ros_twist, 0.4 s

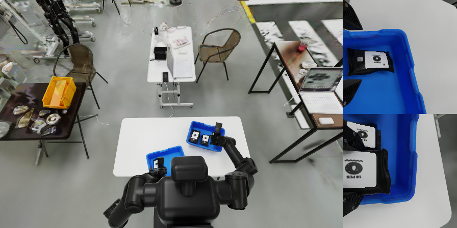R 534 -324 103, 43 -22 -88, -32 -94 8, 59. L 277 182 140, 53 20 -82, 6 -98 -20, 84. Camera -133 47 1540, 55 1 -84, -3 -100 -2

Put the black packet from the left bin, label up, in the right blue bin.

right_twist: {linear: {x: 0.011, y: -0.005, z: -0.112}, angular: {x: 0.00, y: 0.00, z: 0.00}}
right_gripper: {position: 0.018}
left_twist: {linear: {x: 0.000, y: 0.000, z: 0.000}, angular: {x: 0.00, y: 0.00, z: 0.00}}
left_gripper: {position: 0.083}
